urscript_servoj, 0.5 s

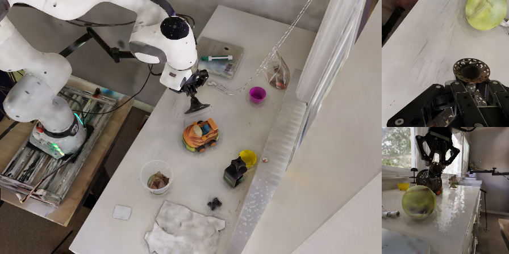R joints -5 -18 24 -138 22 127 60, 439 195 91, 5 21 -98, 81 57 16, 25. Camera 679 -485 1009, -18 50 -85, 94 33 0
servoj([-0.0918, -0.3118, 0.4159, -2.4169, 0.3869, 2.2252, 1.0532])
rq_move(184)

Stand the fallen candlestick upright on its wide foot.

servoj([-0.1185, -0.2355, 0.3171, -2.3852, 0.6704, 2.1415, 1.1553])
rq_move(255)
